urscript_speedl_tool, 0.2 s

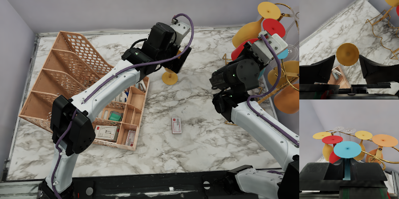R 351 482 355, 86 -7 51, 51 4 -86, 11. L 84 616 453, 52 56 64, 78 -1 -63, 86. Camera 797, -1 92 40, 100 1 0

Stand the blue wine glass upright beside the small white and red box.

speedl(in_tool([0.023, -0.033, -0.038, 0.15, -0.02, 0.10]), a=5) # right
rq_move(255) # right
speedl(in_tool([0.024, 0.003, -0.128, 0.05, 0.21, -0.52]), a=5) # left
rq_move(0) # left
